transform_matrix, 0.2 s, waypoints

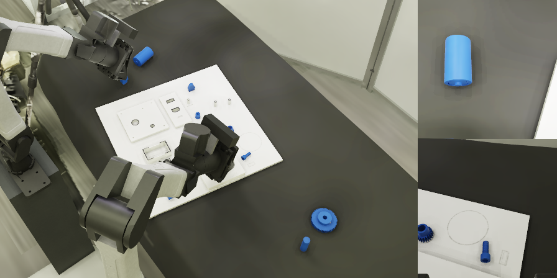R 399 -102 50, 86 7 -50, 9 -100 1, 24. L 357 313 48, 63 11 -77, 17 -98 0, 9. Camera -62 -598 1098, 37 45 -81, 78 -63 0
right matrix: 0.499 0.086 0.862 0.399 0.051 -0.996 0.070 -0.102 0.865 0.009 -0.502 0.050; gripper: 0.024
left matrix: 0.754 0.174 0.633 0.357 0.133 -0.985 0.112 0.313 0.643 0.000 -0.766 0.048; gripper: 0.009

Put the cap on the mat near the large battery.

right matrix: 0.500 0.086 0.862 0.399 0.051 -0.996 0.069 -0.102 0.865 0.010 -0.502 0.050
left matrix: 0.770 0.174 0.614 0.353 0.137 -0.985 0.106 0.313 0.623 0.002 -0.782 0.036; gripper: 0.000
